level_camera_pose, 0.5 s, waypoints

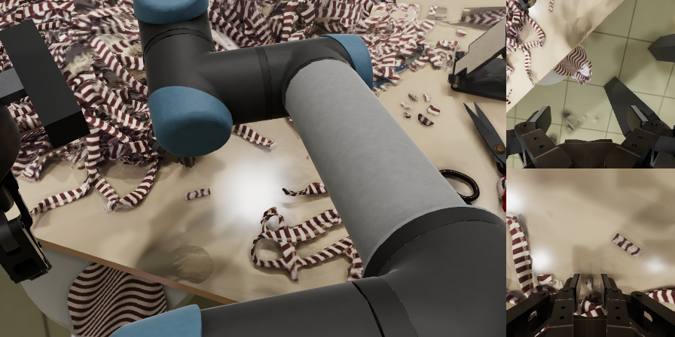R -84 741 488, 0 100 0, -63 0 -78, 24. L -195 466 233, 0 100 0, 50 0 -87, 85. Camera 768, 0 85 52, 100 0 0
R479685372500600500437500422024 L451616308500600500550500413085

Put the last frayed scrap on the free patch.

R479687372501600500437500422024
